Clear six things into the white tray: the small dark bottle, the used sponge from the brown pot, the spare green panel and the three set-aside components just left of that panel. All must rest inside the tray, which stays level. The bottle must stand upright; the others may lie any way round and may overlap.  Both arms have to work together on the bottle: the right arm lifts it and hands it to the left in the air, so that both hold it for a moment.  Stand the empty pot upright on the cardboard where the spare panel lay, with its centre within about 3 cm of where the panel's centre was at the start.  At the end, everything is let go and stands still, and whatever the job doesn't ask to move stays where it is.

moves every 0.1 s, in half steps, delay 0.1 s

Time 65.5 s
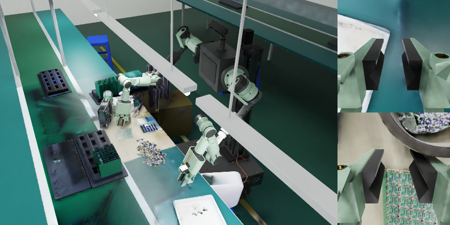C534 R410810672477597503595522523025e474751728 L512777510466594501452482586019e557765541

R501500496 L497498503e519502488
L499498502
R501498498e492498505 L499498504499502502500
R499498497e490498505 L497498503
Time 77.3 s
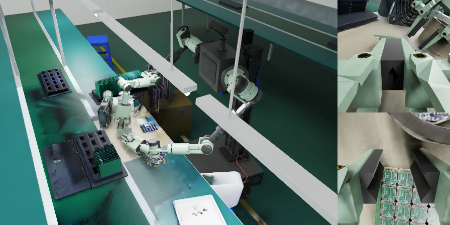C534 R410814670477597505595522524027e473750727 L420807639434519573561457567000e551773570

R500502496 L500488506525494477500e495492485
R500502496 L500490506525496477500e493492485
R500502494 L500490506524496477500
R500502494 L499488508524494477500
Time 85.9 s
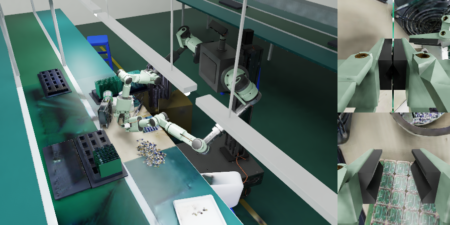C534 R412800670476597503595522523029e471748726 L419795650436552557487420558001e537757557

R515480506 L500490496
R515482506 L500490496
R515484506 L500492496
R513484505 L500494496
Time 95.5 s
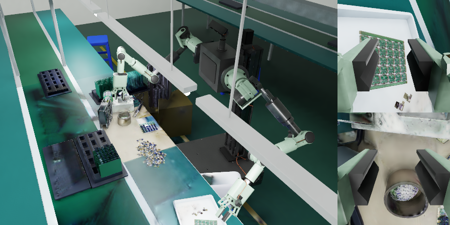C534 R405781714486599502594513530037e468750735 L557794469439560449426433510029e675740553

R513516626499506487500e493514531
R521516615498506489500e493512530
R523516598497506490500e497512526
R524516579497506490500e496508522
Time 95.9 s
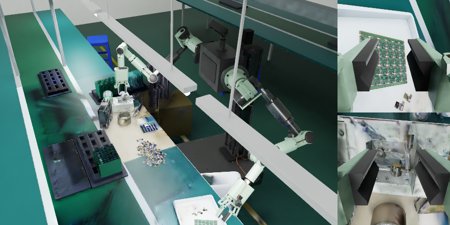C534 R407785744495600501596504527037e466753742 L557794469439560449426433510029e675740553

R520510556498504493500e496504516
R512506532e497502508
R504502512e499500504
hold
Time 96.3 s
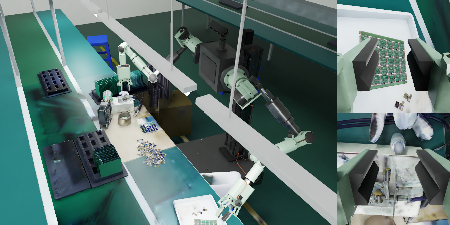C534 R411787754500600500597500525037e466755745 L557794469439560449426433510029e675740553

hold
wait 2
L489504507500502500500e495504496
L457514524500508504500e481528499
L412522548501516509500e459560506
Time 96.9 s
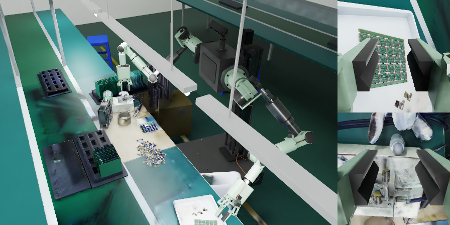C534 R411787754500600500597500525037e466755745 L555795471437560450427433511029e674742553

L370522573499522515500e436586511
L332514597497528520500e413600515
L299498622495534524500e391608517
L276470643491538529500e369606520
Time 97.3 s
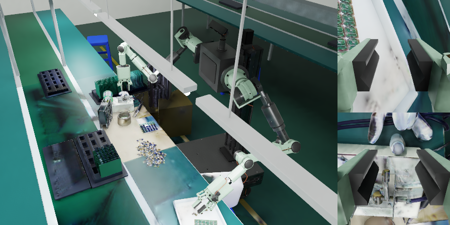C534 R411787754500600500597500525037e466755745 L524799489423551463438426526029e659759556

L267440661488540532500e353598522
L269410674486540533500e342584524
L284382680482540536500e338566527
L313366676480536535500e344548530
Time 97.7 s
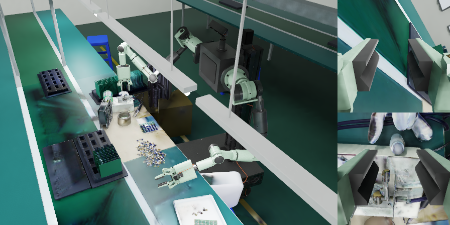C534 R411787754500600500597500525037e466755745 L476785524405529485468419550029e628778561

L345362664484530532500e359530529
L381372642483526528500e380518524
L420398607487520523500e411508520
L457438563493510514500e450502514
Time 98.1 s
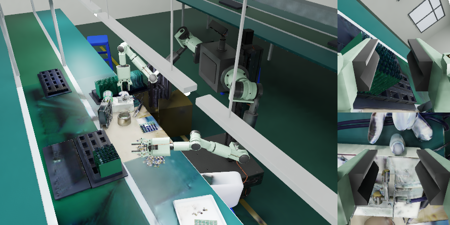C534 R411787754500600500597500525037e466755745 L446758557400506505498424565029e601785566

L485478524e482500504
L497496503
hold
hold
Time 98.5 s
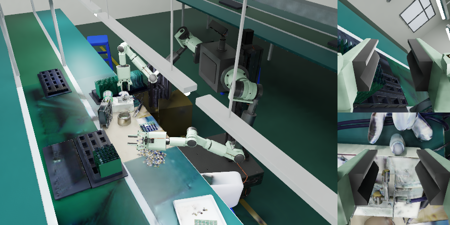C534 R411787754500600500597500525037e466755745 L442753562400502507503425566029e595785567

hold
L487508523501504498500e489500502
L455530586498516493500e460500511
L422552670493530489500e421496524
L404564746488540487500e389488535
L409568803480550484500e364476545
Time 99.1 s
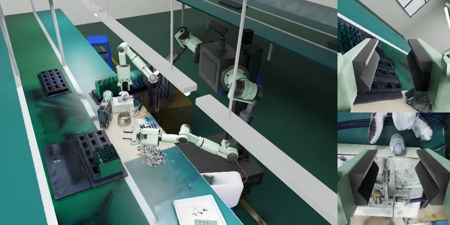C534 R411787754500600500597500525037e466755745 L433760581402507519507426567029e587785570

L430568832469558486500e349460557
L460566831459558491500e348444565
L487566800449556494500e355430570
L504564749443550498500e368420573
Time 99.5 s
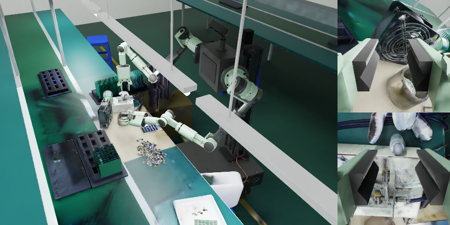C534 R411787754500600500597500525037e466755745 L418779659422530555533445577029e554775583

L510558687445542503500e393418569
L507548626450534507500e418426559
L500534575461522507500e443440545
L497516537477512504500e469464527
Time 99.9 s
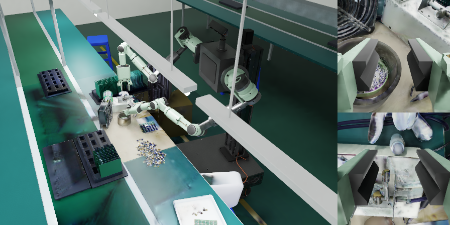C534 R411787754500600500597500525037e466755745 L419792696438551560557477579029e532760596

L498504512491504501500e488486510
hold
hold
hold
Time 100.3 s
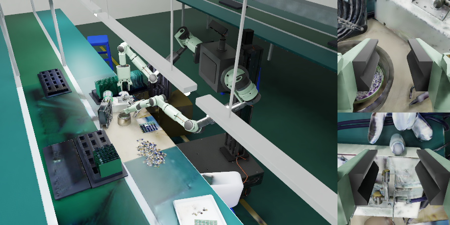C534 R411787754500600500597500525037e466755745 L419793699440555558560484578029e529756599

hold
L501506498
L503512497
L505514498
L503510499e489490477
L502508501e484484473
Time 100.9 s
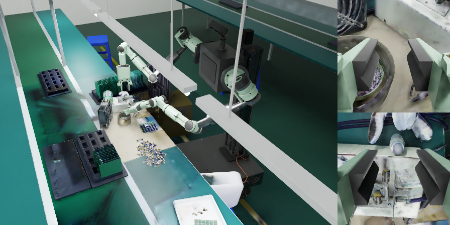C534 R411787754500600500597500525037e466755745 L420796699440555558560483578029e529757599

L500508496
L501508498
L500508500
L500508500e489488483
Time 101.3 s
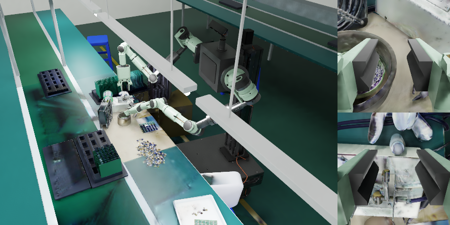C534 R411787754500600500597500525037e466755745 L420797698440555558560484578029e527755596

L500506500e486484480
L499502497
L501504498
L500506500
